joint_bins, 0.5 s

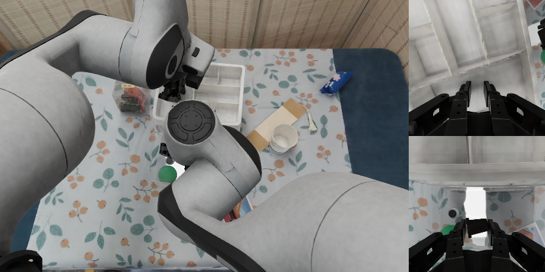R joints -19 8 49 -138 -16 153 4, 465 26 153, 17 7 -98, -10 -99 -9, 31. L joints -9 21 -10 -102 3 124 48, 616 50 209, 0 -2 -100, -92 40 -1, 20. Camera 223 -18 858, 39 1 -92, -1 -100 -1

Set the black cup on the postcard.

127 128 129 128 128 129 127 0 128 128 128 128 128 128 128 61
